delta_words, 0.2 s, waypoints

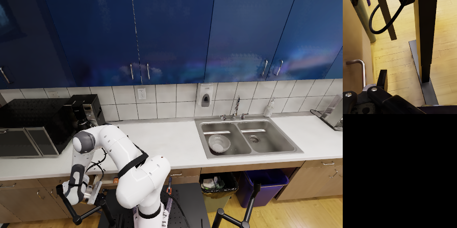R -394 1124 543, 79 61 3, -6 13 -99, 87. Camera 1219, 0 57 82, 100 0 0

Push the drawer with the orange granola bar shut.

R left 3 down 44 away 10 tipaway 1 ccw 7 tipright 2 close 1
